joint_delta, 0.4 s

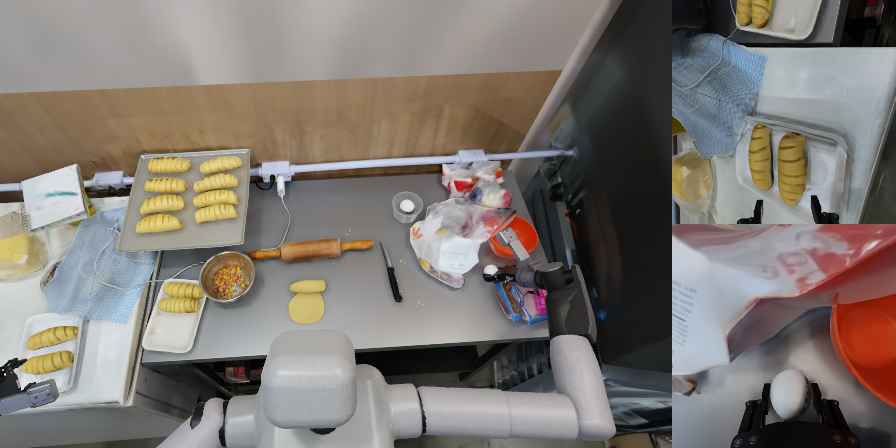R joints 52 99 -61 -85 58 40 46, 405 -542 28, 47 18 -86, 35 -94 -1, 45. L joints 81 51 -105 -75 -8 -43 -80, 147 726 150, 61 12 -78, -77 -16 -62, 55. Camera -97 -18 1144, 54 -3 -84, -6 -100 0

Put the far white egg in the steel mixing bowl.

R500501501500502502498494 L500500500500500500500499
